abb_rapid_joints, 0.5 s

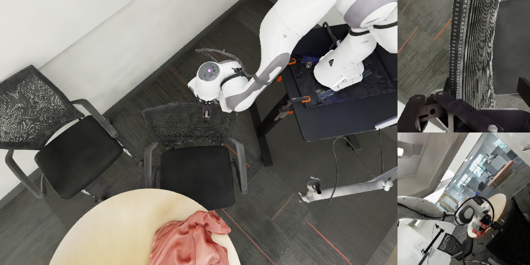R joints 8 41 -3 -110 2 151 18, 608 57 169, -1 0 -100, 26 97 -1, 88. Camera 720 420 1105, -5 -27 -96, -98 20 0
MoveAbsJ [7.9,40.7,-2.9,-110.4,1.8,150.6,18.3], vmax, fine, tool0;
g_MoveTo 88.0;

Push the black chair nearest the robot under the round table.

MoveAbsJ [16.0,44.6,-3.2,-102.7,2.2,146.8,29.2], vmax, fine, tool0;
g_MoveTo 87.9;
